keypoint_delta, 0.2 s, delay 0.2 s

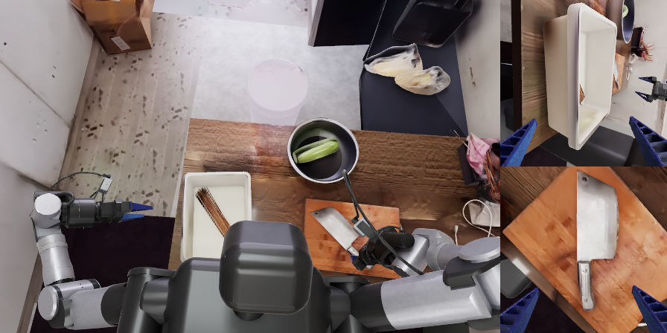R 366 1174 148, -21 95 23, 74 0 68, 102. L -334 1150 251, 85 50 18, 50 -86 6, 102. Camera 1335, 0 94 33, 100 0 0

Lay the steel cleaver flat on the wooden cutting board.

done
